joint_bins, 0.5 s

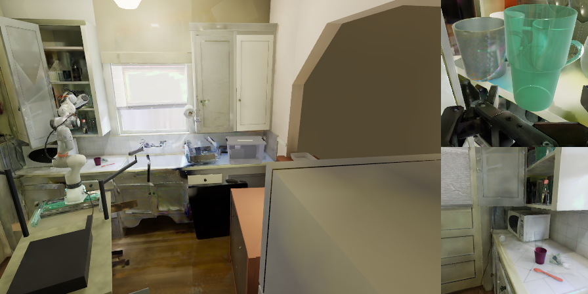R joints -9 0 2 -85 58 145 120, 737 -27 725, 90 36 -23, 37 -93 -2, 90. Camera -2258 -447 1061, 88 -37 -31, -39 -92 0

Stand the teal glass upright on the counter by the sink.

131 149 129 152 126 124 130 254
